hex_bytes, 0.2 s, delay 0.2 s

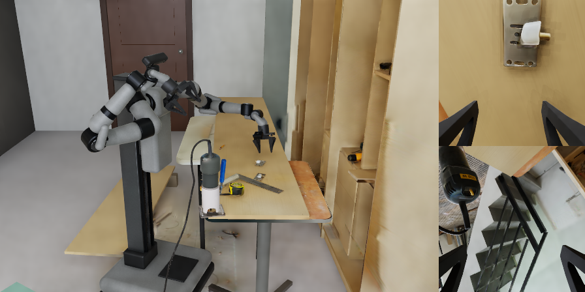R -109 399 1542, 73 64 -22, 57 -40 72, 89. L 238 747 1974, 10 97 -24, -91 19 38, 61. Camera 795, 0 34 94, 100 0 0

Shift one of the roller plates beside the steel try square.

80080080080080080002A86683A8527628027F850F
